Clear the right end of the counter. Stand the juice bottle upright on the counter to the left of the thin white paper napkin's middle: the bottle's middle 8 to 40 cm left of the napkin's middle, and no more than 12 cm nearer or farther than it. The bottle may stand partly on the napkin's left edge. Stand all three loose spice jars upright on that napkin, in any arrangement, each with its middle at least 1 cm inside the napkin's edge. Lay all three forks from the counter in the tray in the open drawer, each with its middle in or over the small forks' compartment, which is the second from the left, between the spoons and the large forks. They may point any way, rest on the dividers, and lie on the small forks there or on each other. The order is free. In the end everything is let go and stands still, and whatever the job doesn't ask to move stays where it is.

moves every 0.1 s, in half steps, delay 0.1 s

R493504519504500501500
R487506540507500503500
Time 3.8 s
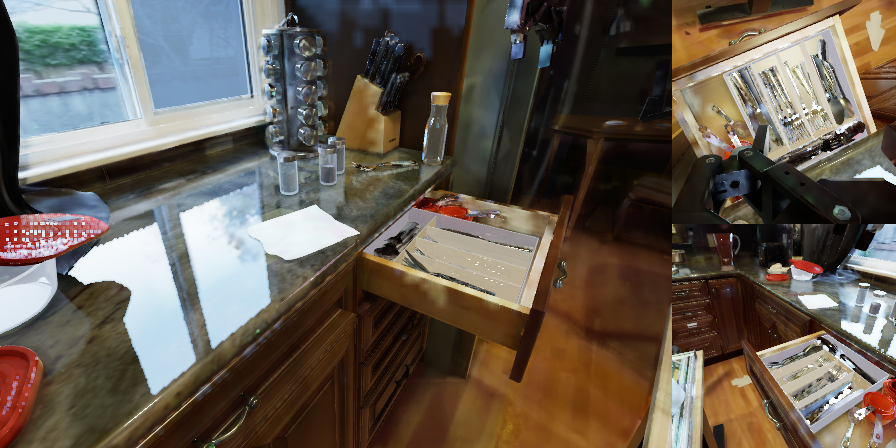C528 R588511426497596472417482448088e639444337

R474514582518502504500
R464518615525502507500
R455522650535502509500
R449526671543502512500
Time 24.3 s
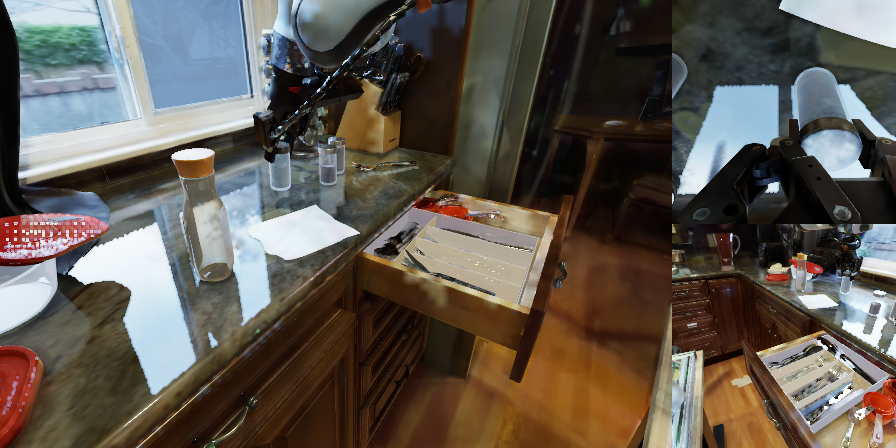C528 R471551418474595519441499419044e593466353

R543494328502500505490
R540498336
R538514365501500503490
R532530392500500500490
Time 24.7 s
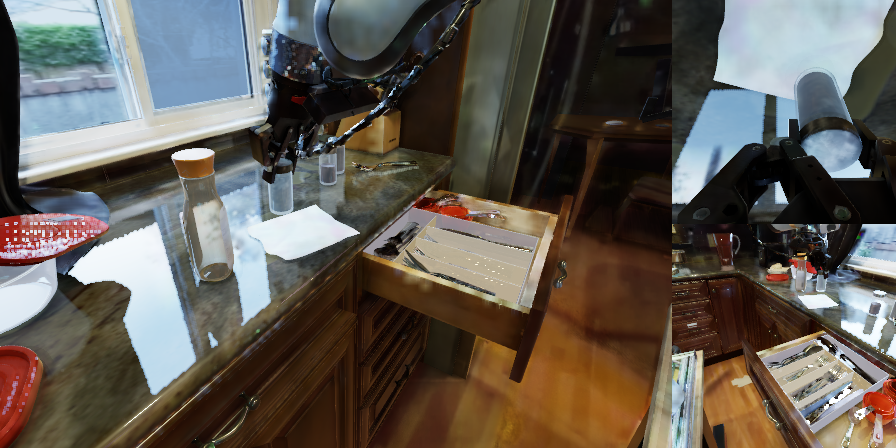C528 R475551394474595519440499420044e600458343

R522542436498500499490
R511546470499498497490
R498538493
R489526502
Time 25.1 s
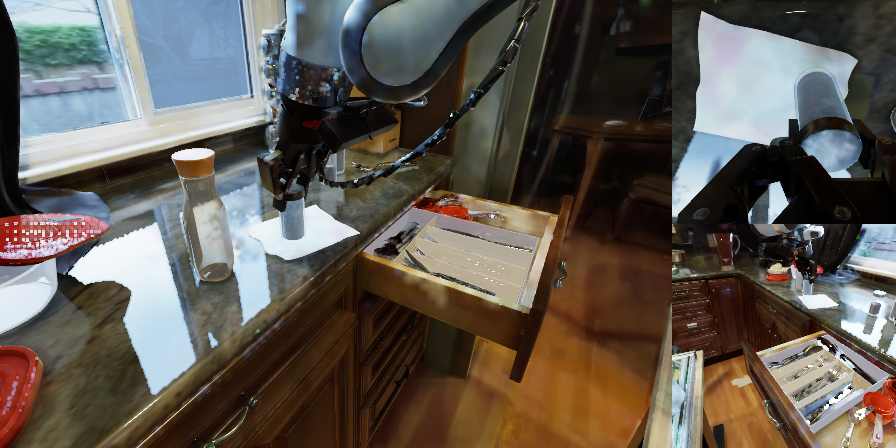C528 R482558380478596517440500420044e604454339

R481514506
R476508506
R474504507
R474502507502498505490
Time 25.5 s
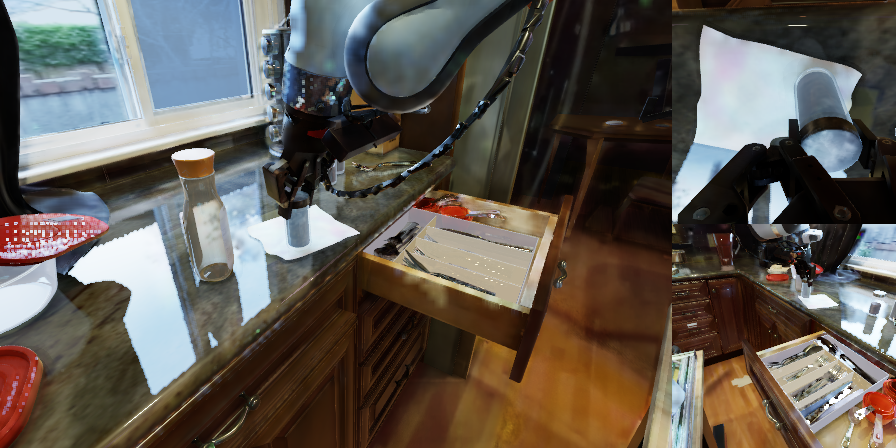C528 R483560379479596516440501420044e604454339

R474502507
R474502507
R476504508
R480504508
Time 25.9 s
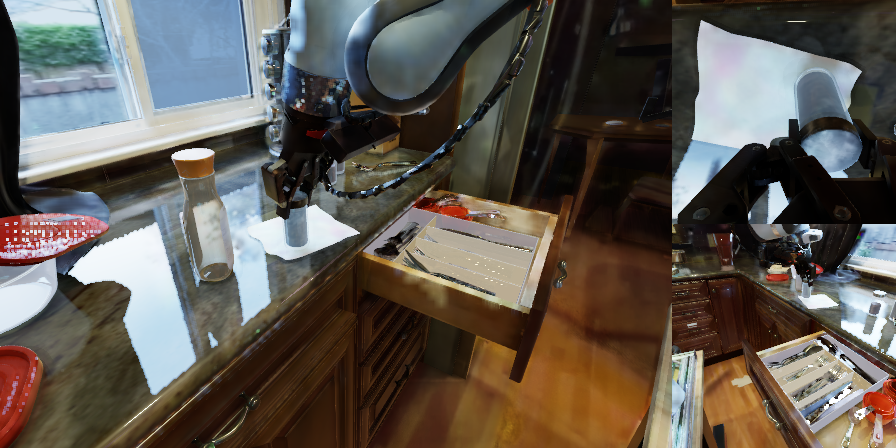C528 R482560379478596517441500419044e603455339

R483502504
R488498504
R491496501
R496496499
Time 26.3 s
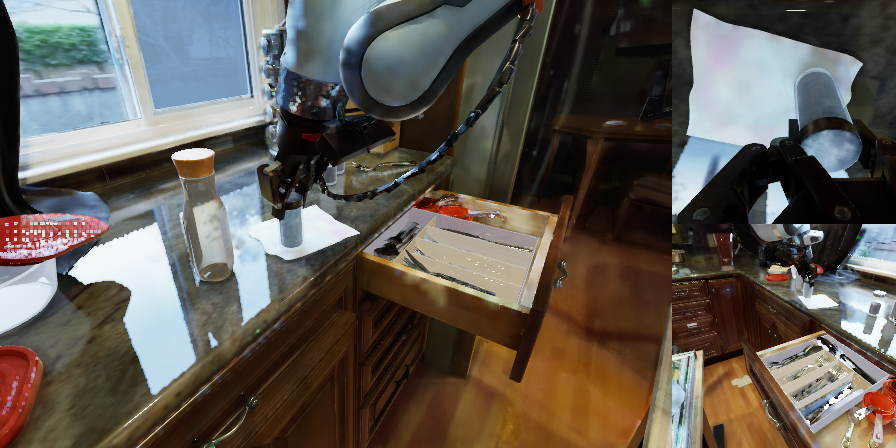C528 R480561380476596517441500419044e602455339

hold
R504500500
R504500500
R506500500
R504500500
R505500498
R505500498
R505500498
R504500500
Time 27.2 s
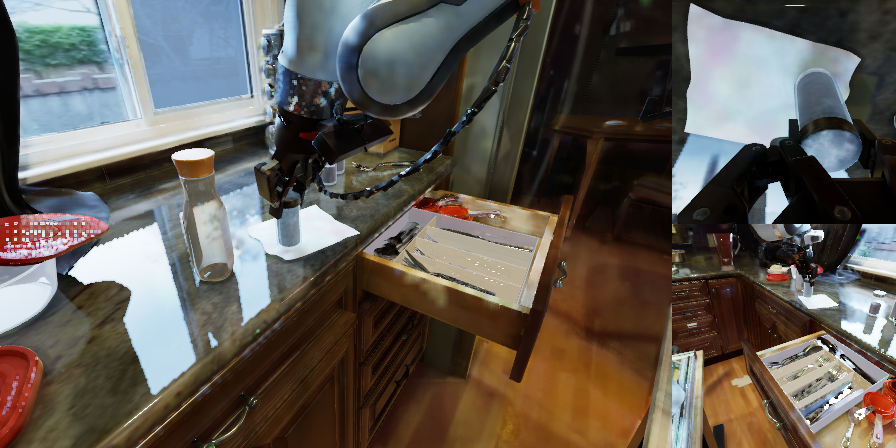C528 R479560380476596517441500419044e602456340

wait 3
R503500499
R503504499
R503504499500500500524
R503504499500500500524
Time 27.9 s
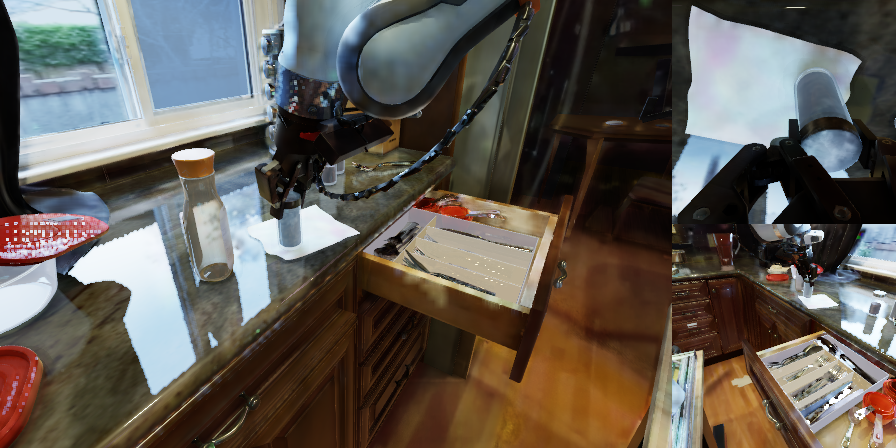C528 R480561380477596517441500419044e602456340

R505484498500500500524
R506462496500500500517
R508436501500500500508
R511416504
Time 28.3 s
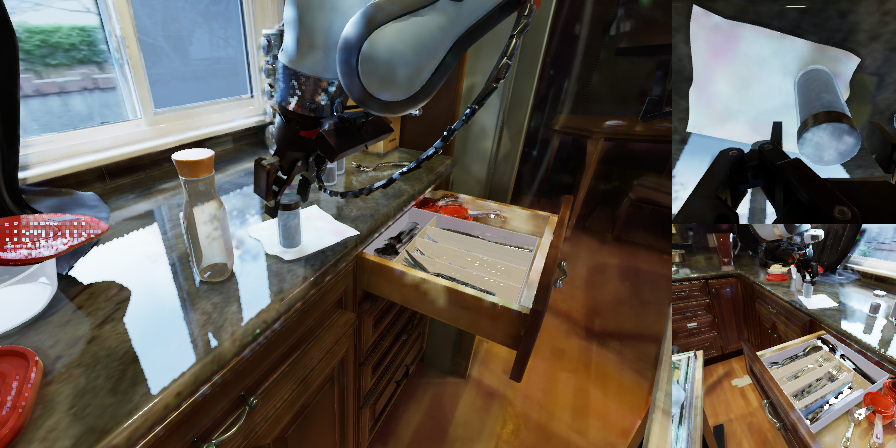C528 R480559380477596517441500419068e602455339

R515422533500502500500
R519436563
R524464607497506501500
R527488640497510501500
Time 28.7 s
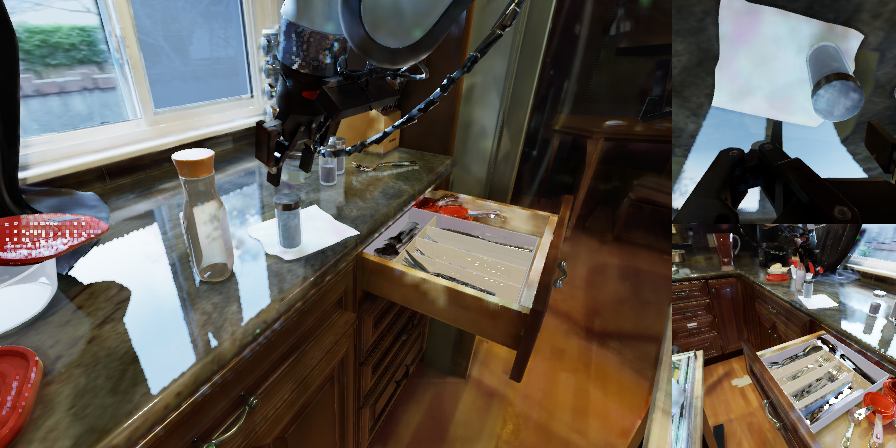C528 R482547386477595520439501421067e606453339

R526504659497516503500
R519512665499518504500
R509516665498518506500
R502516665497518507500
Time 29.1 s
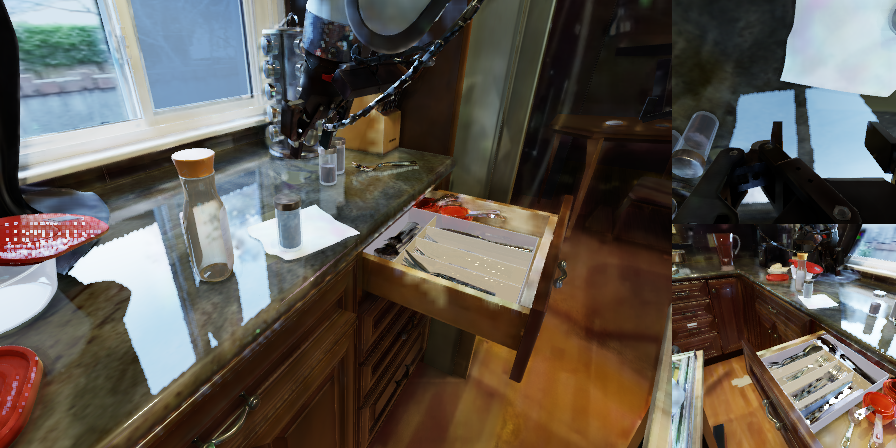C528 R489545410479595524430502428067e606454344

R497516668499518508500
R496514669499518508500
R494514660499514508500
R491514650499512508500
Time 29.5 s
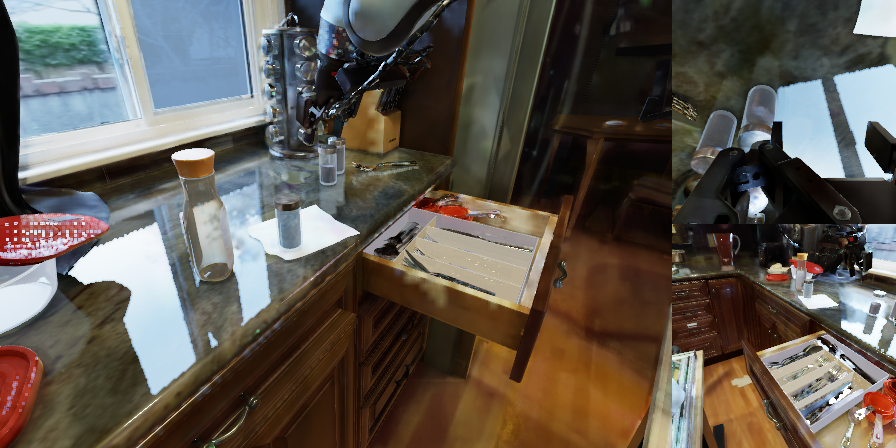C528 R493546436479594528422501438067e602459351

R489514622498504506500
R486514595
R481512557
R477508528497494503500
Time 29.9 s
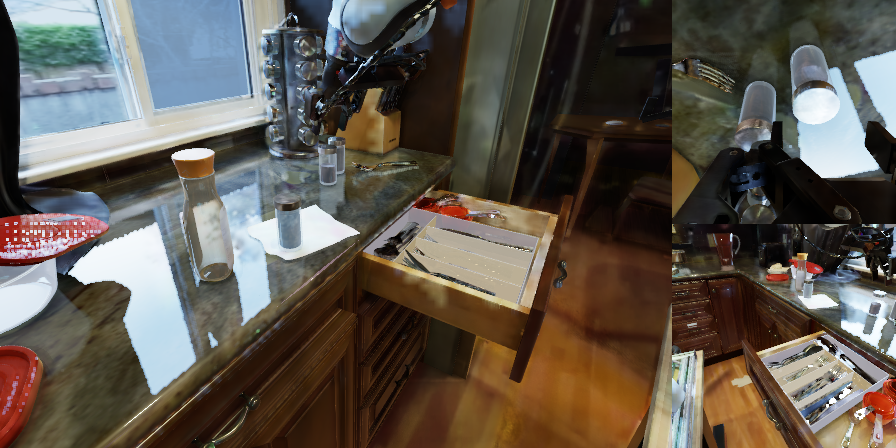C528 R495547454479593530418500442067e599465359

R476506508497494503500
R479506499497494501500
R482506497496494500500
R484508496496494500500
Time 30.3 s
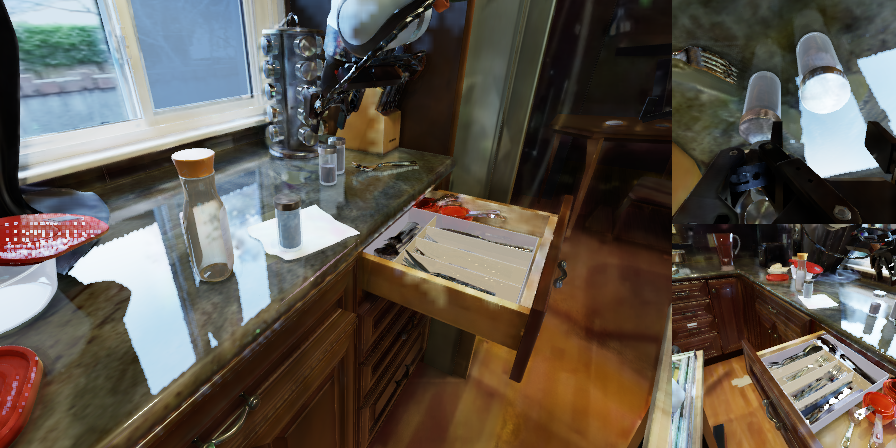C528 R494547457479593530418500443067e598467361

R485508499
R489506500
R495504502
hold
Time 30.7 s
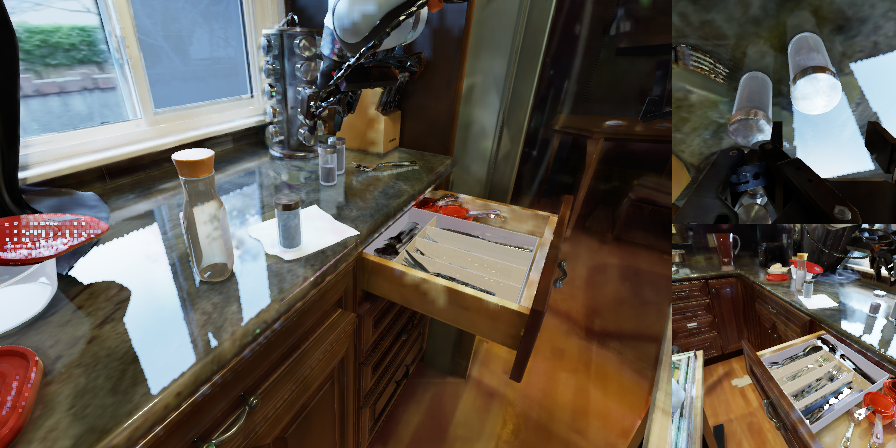C528 R492548456478594527420499440067e596468361

hold
R504498501
R504498500
hold
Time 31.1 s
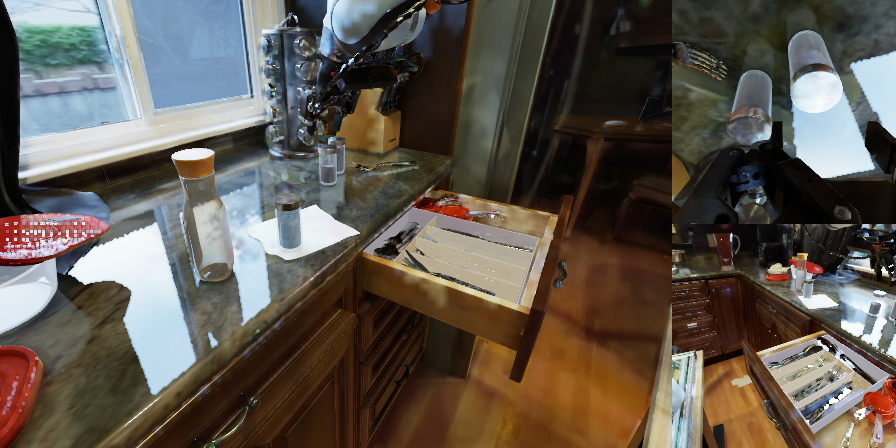C528 R492548457478594528420499440067e596469361

hold
hold
R501500496
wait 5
R505516498
R506532496499500497500
R509556493496500494500
R507574492494500493500
R507576494494500493500
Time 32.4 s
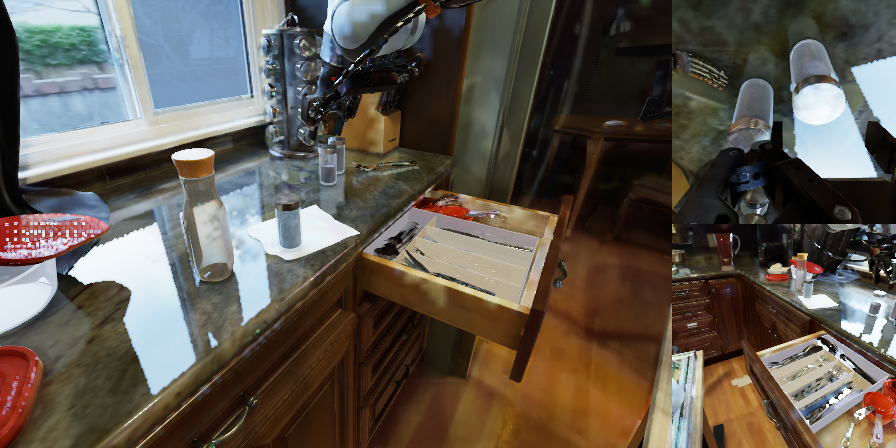C528 R493552456480594526420499440067e595469362

R503570497494500493500
R498548499
R496526500
R494510504499500502460
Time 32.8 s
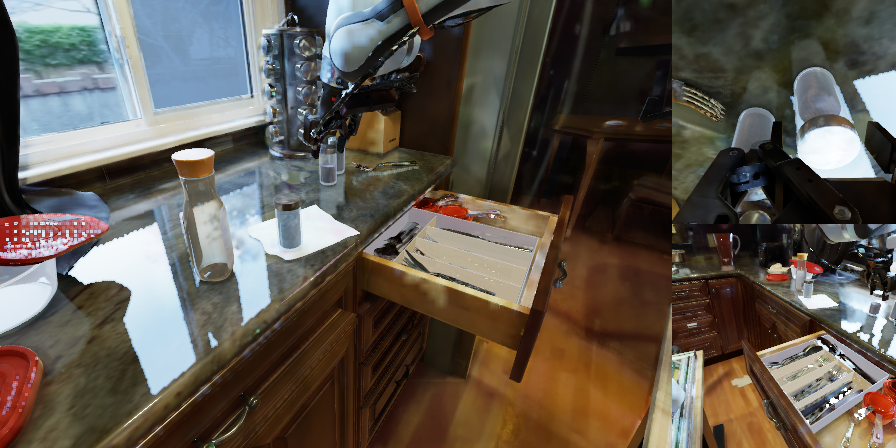C528 R494561454484596523420501440067e593472363

R492502504501500503460
R492500504501500503460
R494500504501500503460
R491478507502500505460
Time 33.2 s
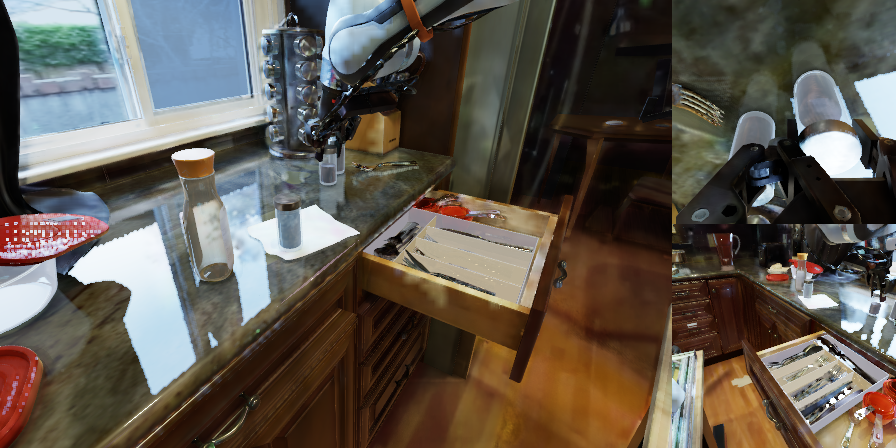C528 R494562454484596523420501441045e593472363

R488456508506500507460
R487436512507500509460
R488422510509500510460
R493436506508500507490
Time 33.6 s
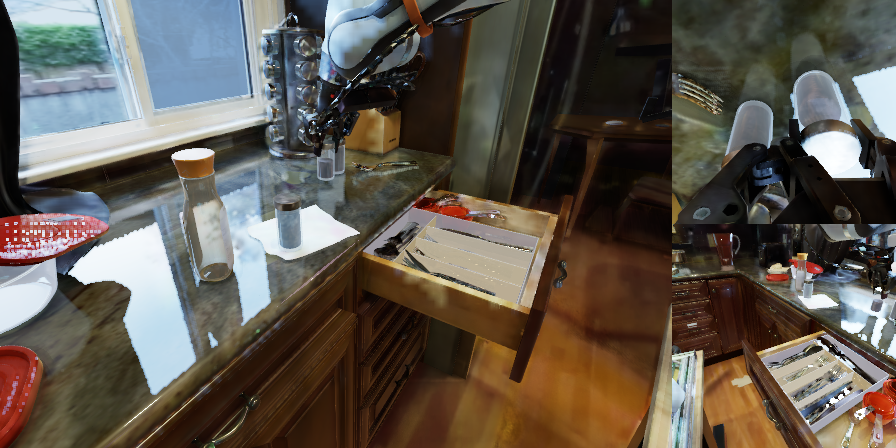C528 R493558455482595524420500441043e594471363

R499456504504500506490
R502476501
R502490501
R504494501
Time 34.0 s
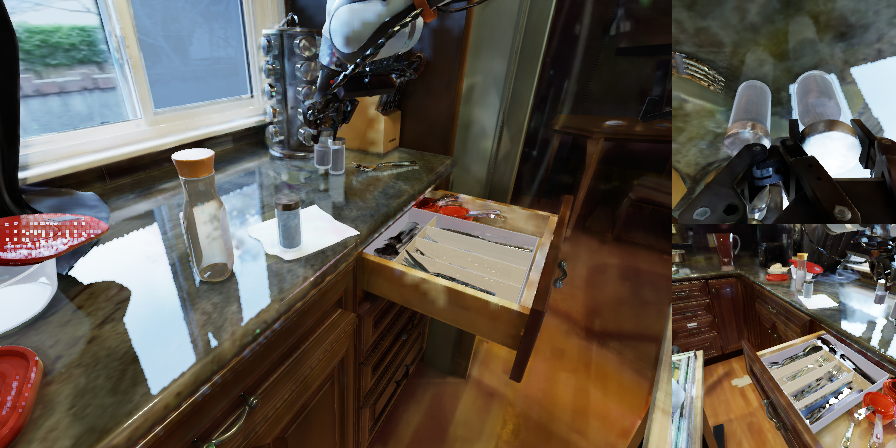C528 R492552456479594526420499441043e595470362

R504494501
R504494501
R503494499
R503494499
R503496499
R503498497
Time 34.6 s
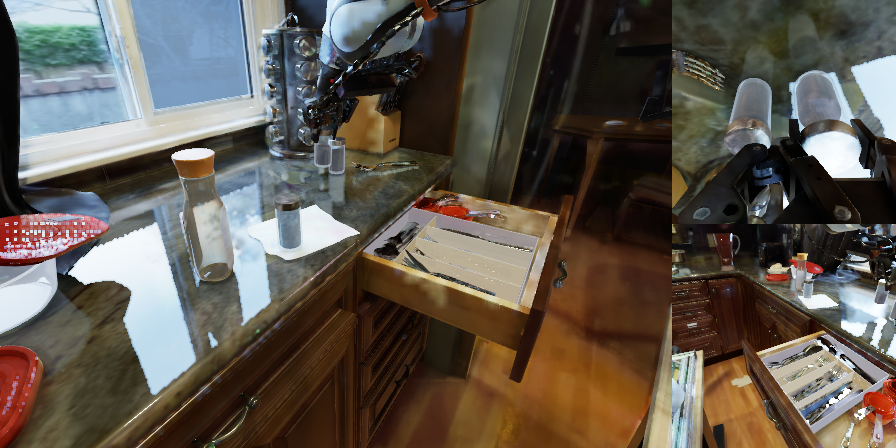C528 R492552456479594527420499441043e595470362

R503500497
R503502497
hold
hold
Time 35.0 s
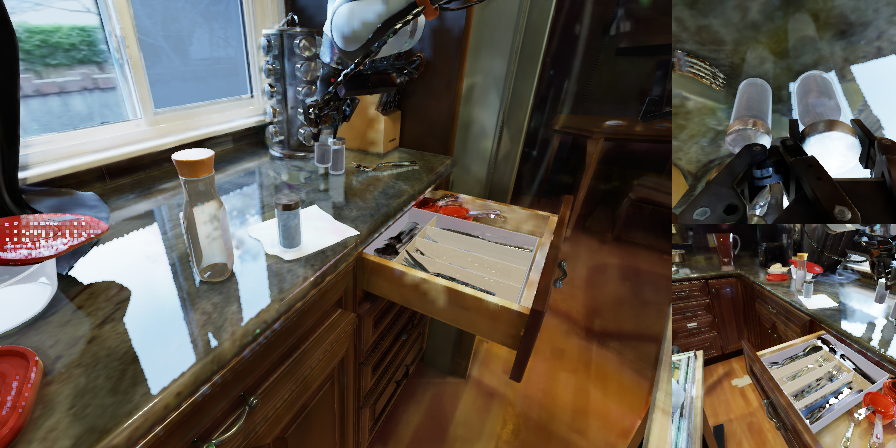C528 R492551456479594527420499441043e595469362

hold
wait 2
R493500485
R487500467501498498490
R473498434501494498490
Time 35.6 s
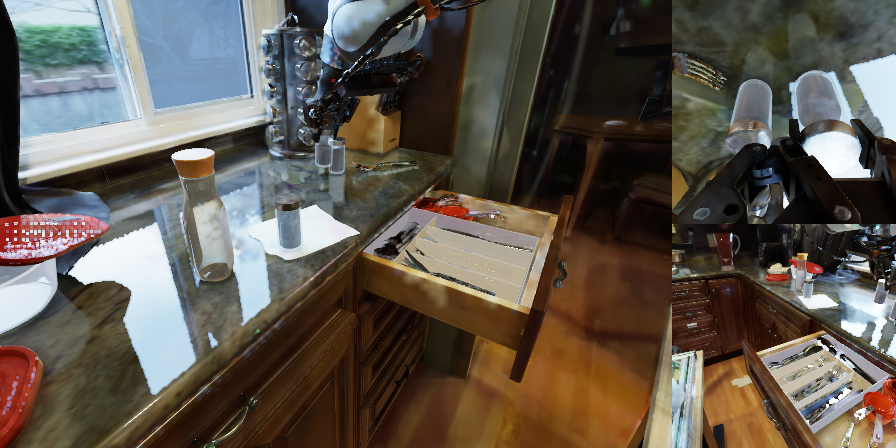C528 R492551456479594527420499440043e595469361

R462498409501490498490
R451496379501484498490
R447496361503480499490
R446494352503478499490
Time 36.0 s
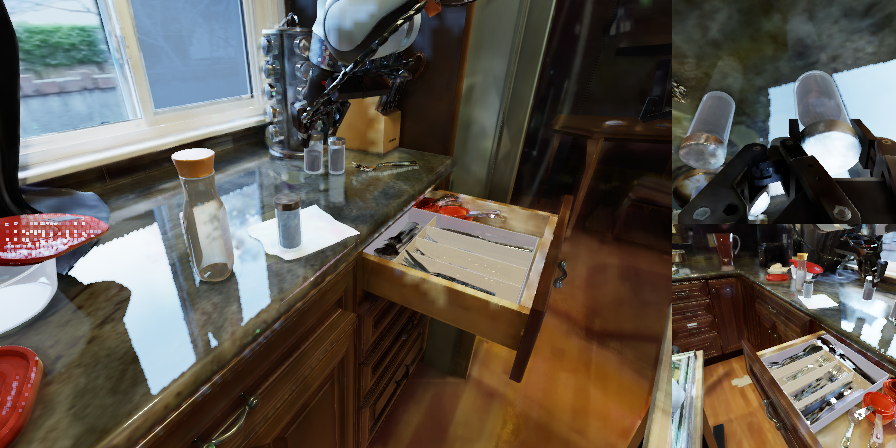C528 R485551442476594524424498435043e595466357

R447494350504476500490
R449494351505476498490
R450496353505476498490
R453502363505482498490
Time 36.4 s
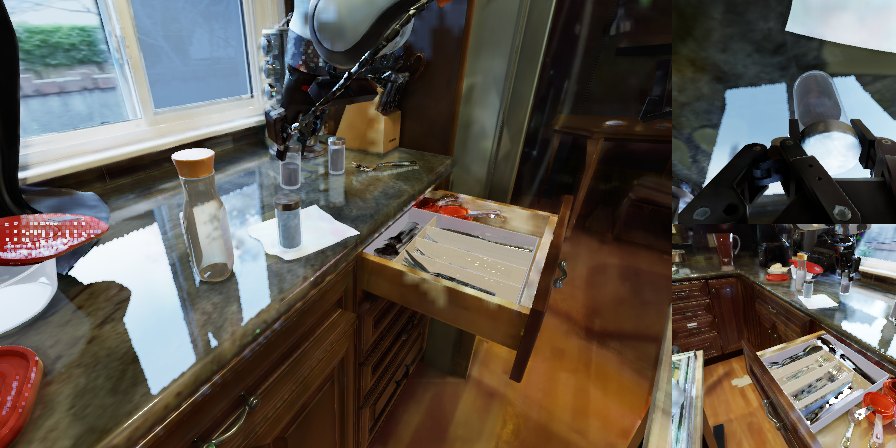C528 R476551418473594520435497424043e596463350

R454508372503486497490
R468526403504494495490
R477542430503500493490
R492548465503504493490
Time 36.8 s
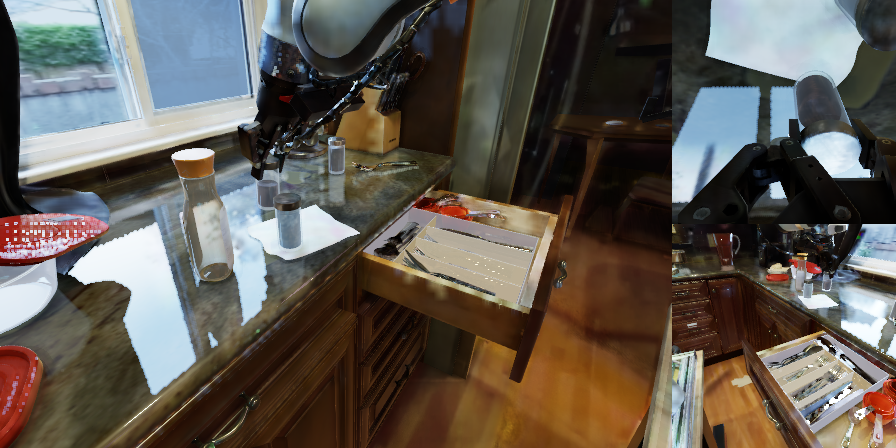C528 R469552399472594517442497419043e595462345

R496550492503504493490
R497544507502504494490
R493536512504506495490
R490524515503506497490
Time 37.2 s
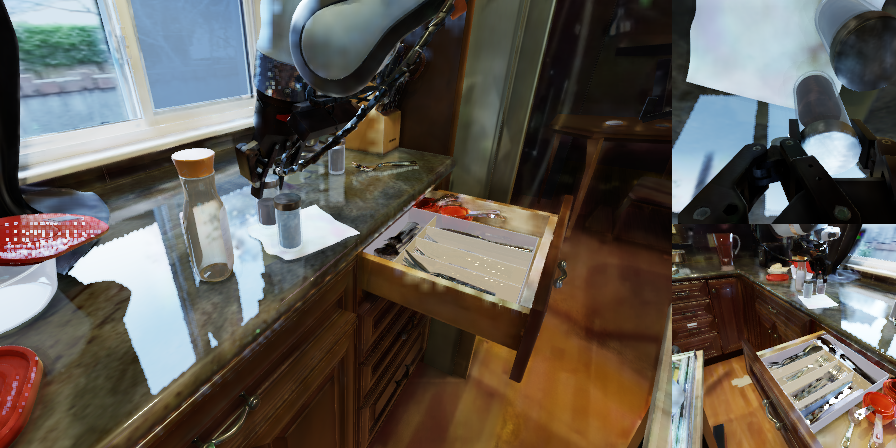C528 R470558393475596515443498418043e594462344

R488514515504506500490
R487508517504504500490
R487506517504504500490
R488506515504504500490
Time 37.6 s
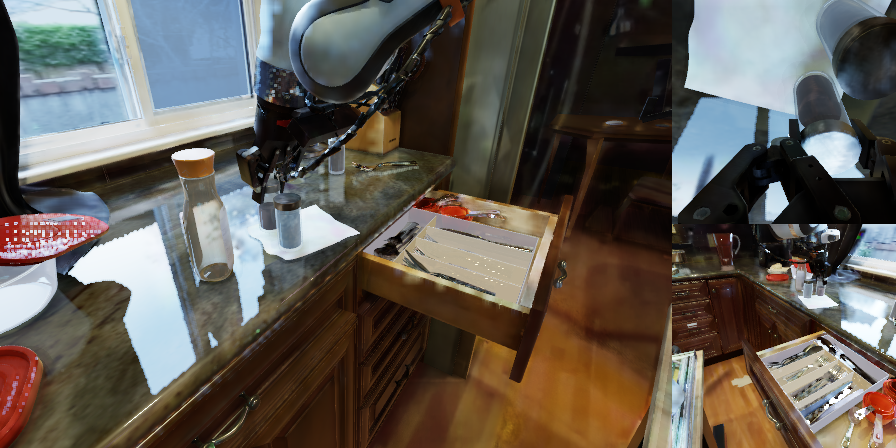C528 R470560393476596515442498418043e593463344

R488506515504504500490
R488506515504504500490
R487506512
R486504508
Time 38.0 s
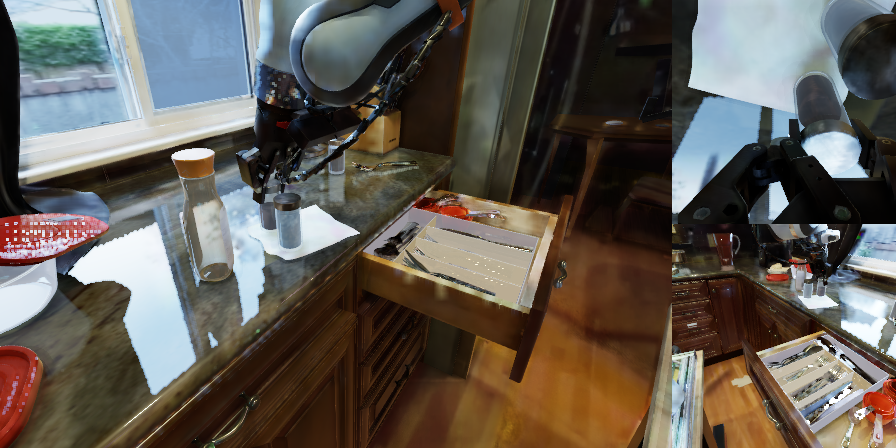C528 R470560394477596517441500419043e593463344

R490500505
R493498502
hold
hold
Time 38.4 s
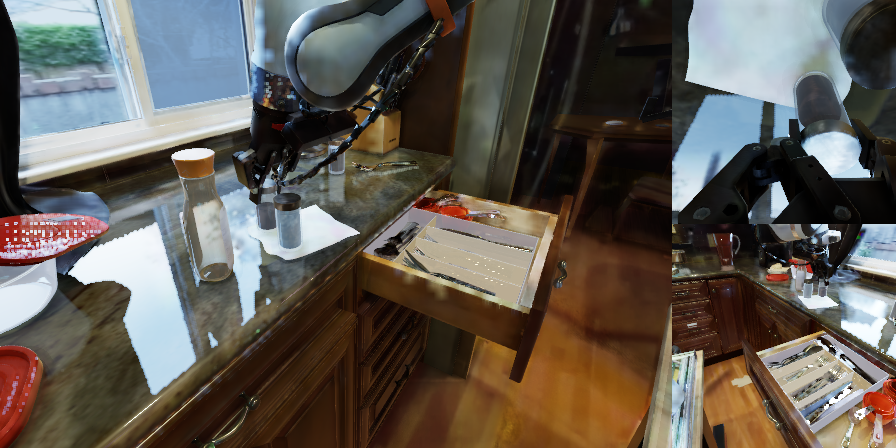C528 R468561395476596518441500419043e591464345

R505498498
R505500498
R505500498
R505500498
R505500498
R505500498
R505500498
R506504496
R506506496
R505506498499500497524
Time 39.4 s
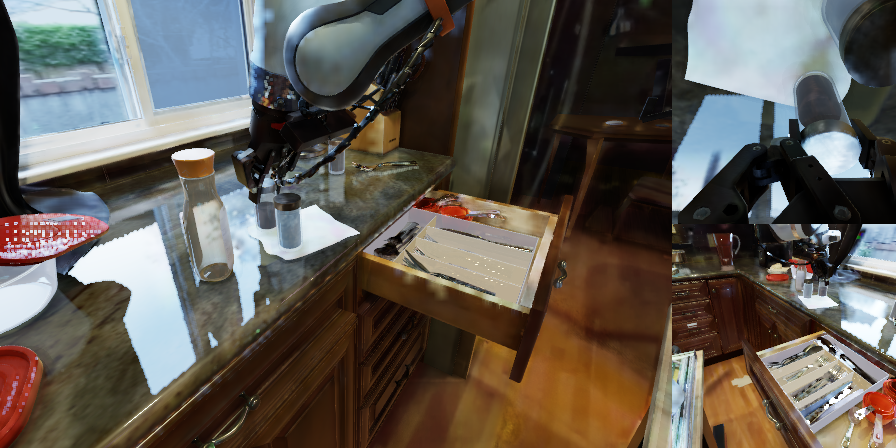C528 R468561395476596518441500419043e591465345

R505506498499500497524
R505486498498500499524
R505466498500500500517
R509440499500500500509
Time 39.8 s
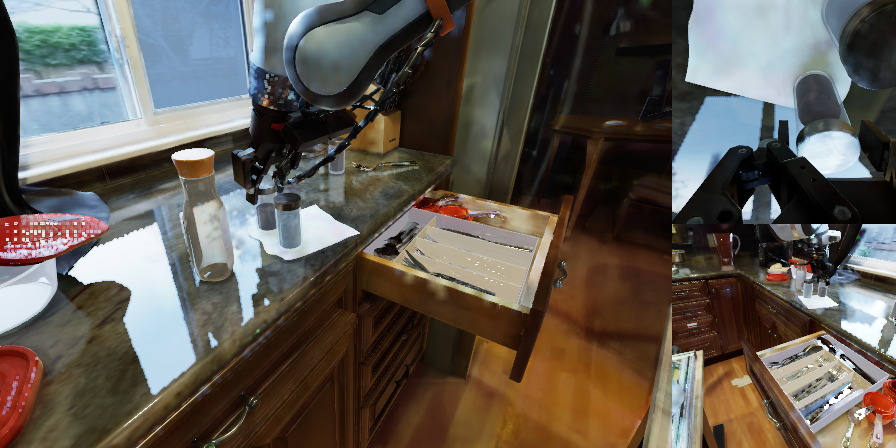C528 R468561395477596517441500419058e591465345

R515418501
R524420526
R534432551
R547460592
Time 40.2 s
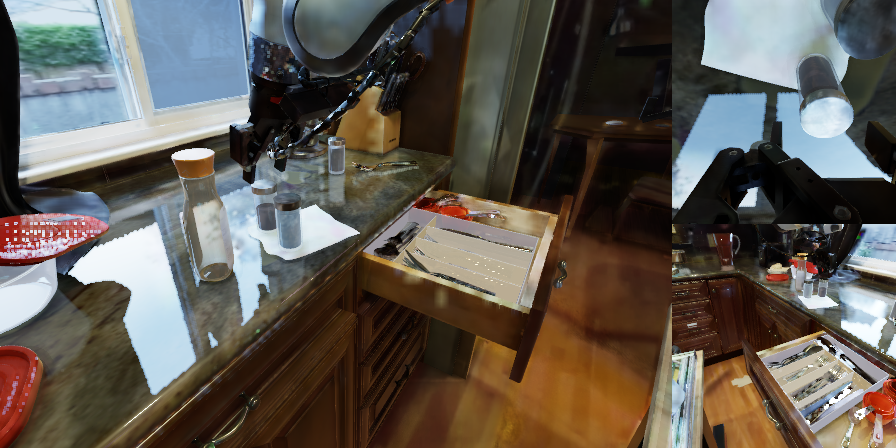C528 R469552396477595518440501420067e594462344

R553484622500496500500
R556500641
R556506647499496504500
R549506649498494506500
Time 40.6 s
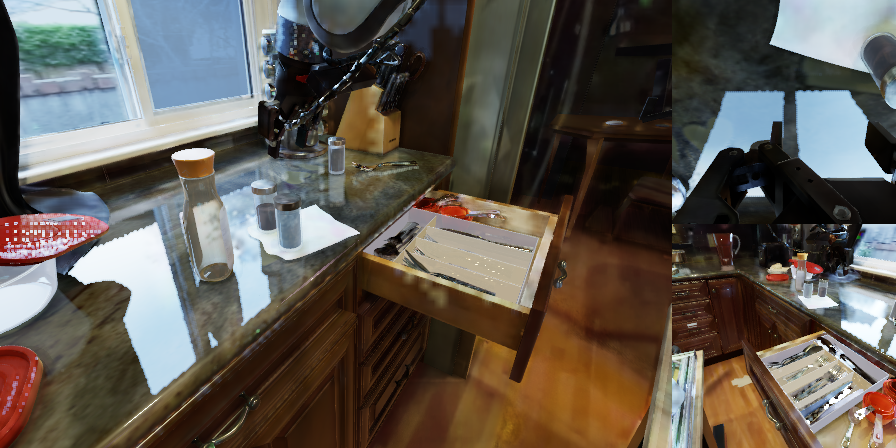C528 R478546416478595521439503421067e597461349

R540508650499494508500
R533510651501494509500
R530512654501494509500
R527512655503494510500
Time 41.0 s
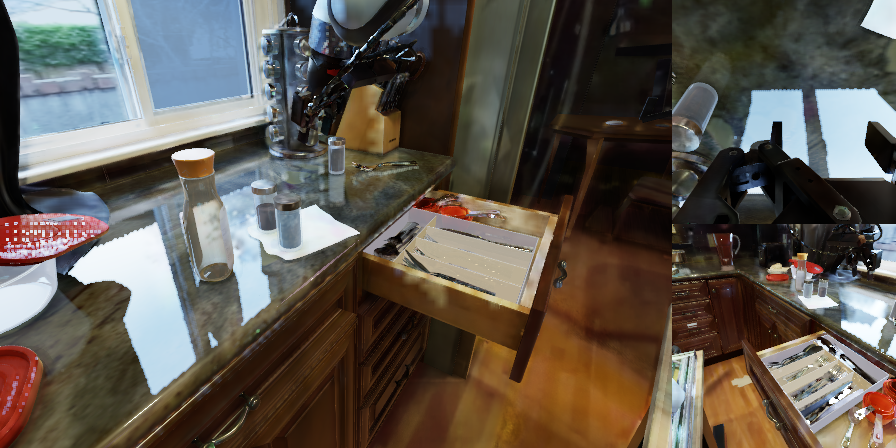C528 R488546436478595521439503421067e599462355

R526510659503494510500
R521510649503494510500
R518510639501494509500
R507510612500494506500
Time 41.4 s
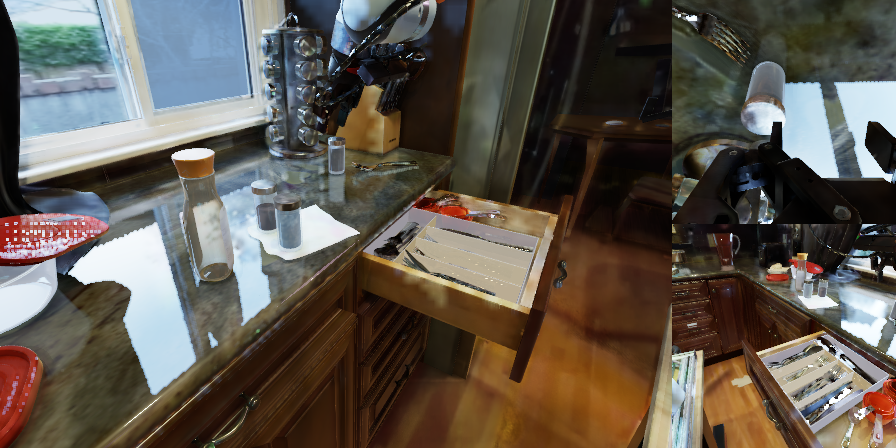C528 R497547462475594523438503421067e599468365

R502508586498492506500
R487506551498492506500
R480504525498492506500
R476504506499494504500
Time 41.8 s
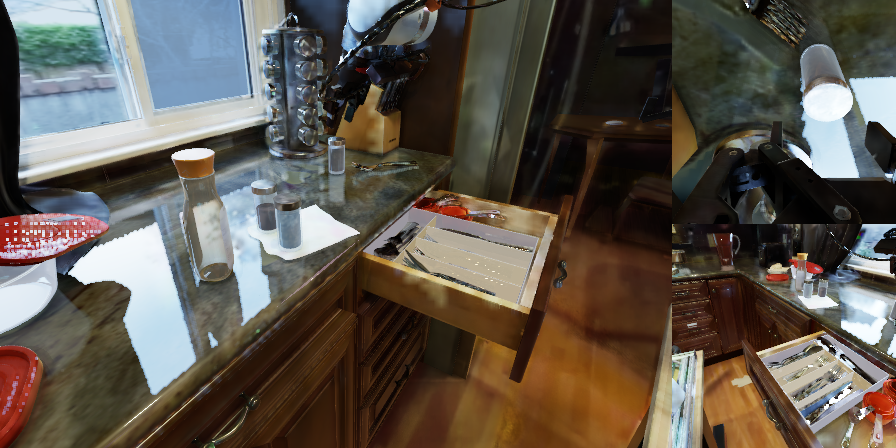C528 R501547475474594524438503421067e598474371

R477504498497494503500
R482504496497494503500
R484504496497494503500
R486506497499494504500
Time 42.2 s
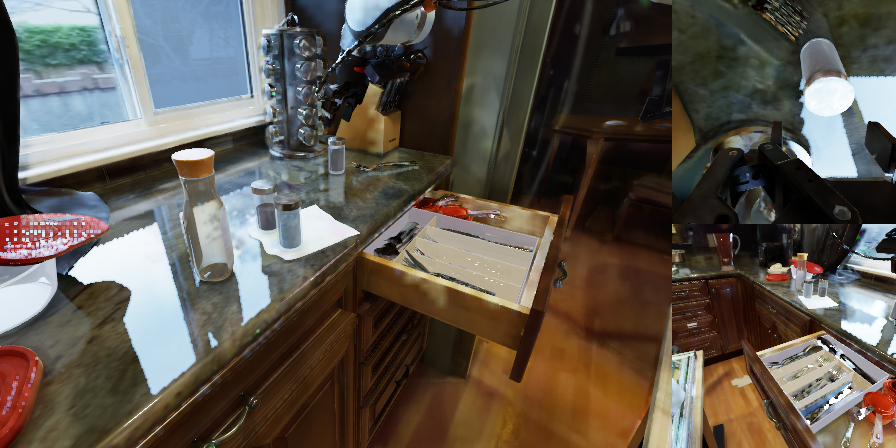C528 R499547475473594523439502421067e598475372

R490506498
R496504500
hold
R501498503
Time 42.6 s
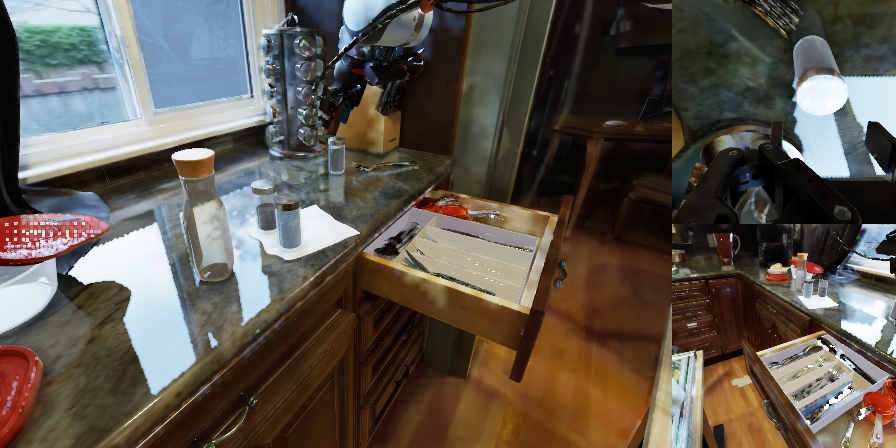C528 R498548475472594521441500419067e597476372

R503498503
hold
hold
hold
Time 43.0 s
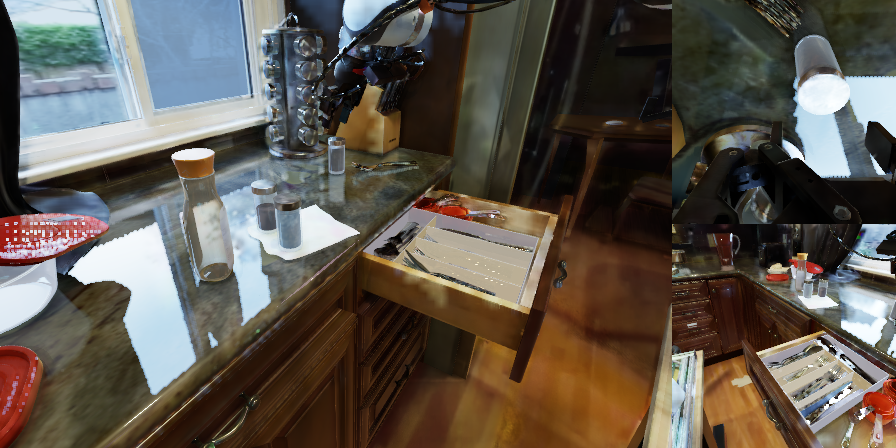C528 R498548475472594521441501419067e597476372

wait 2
R501516498499500497500
R502532494
R505556493494500493500
R506576489492502493500
R508578490492502493500
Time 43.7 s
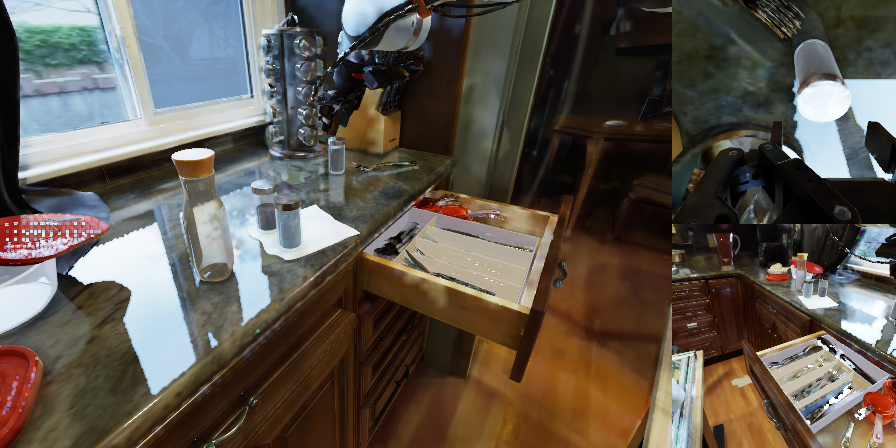C528 R498552475473594520441501419067e596477373

R507570492492502493500
R505544493495502496500
R501522496
R501506498500502500460
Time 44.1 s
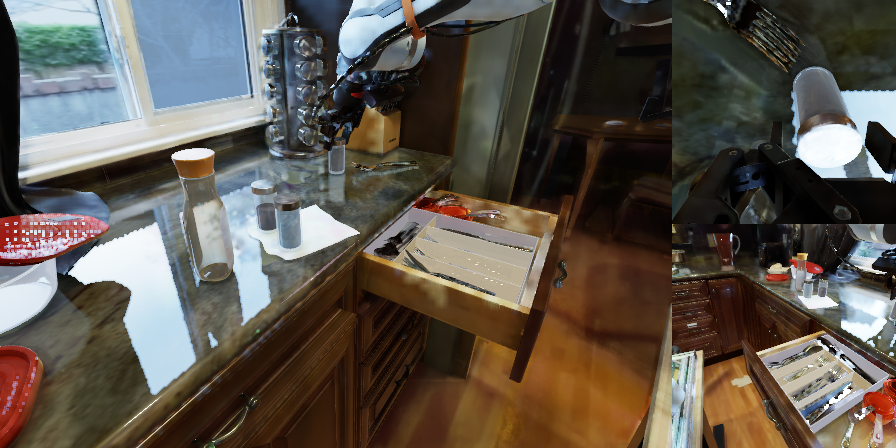C528 R499562473476596517441500419067e595481374

R500500500500502500460
R500498500500502500460
R501498498500502500460
R499478502502502501460
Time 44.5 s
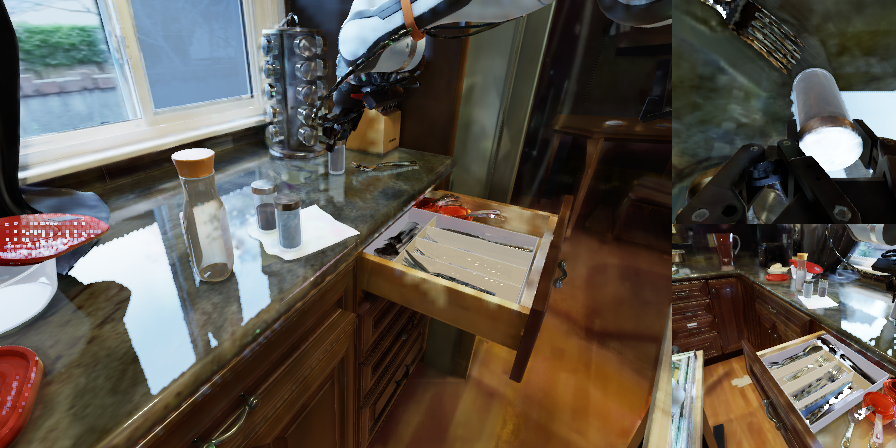C528 R499562473476596517441500419045e595481374

R497456503503502503460
R493436506506502507460
R493420506506502507460
R497434501504502506490
